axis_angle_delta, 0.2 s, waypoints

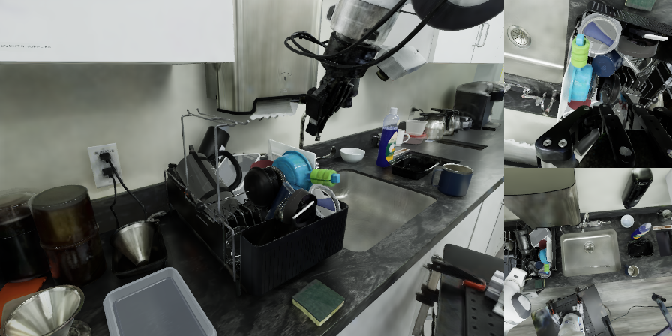R 455 55 335, 37 -12 -92, 10 99 -9, 21. Camera 246 554 446, 55 -76 -35, -81 -59 -1

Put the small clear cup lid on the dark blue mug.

position: 4.6 7.5 -2.0; rotation: 0.14 -0.19 0.97 11.9; gripper: 2.1
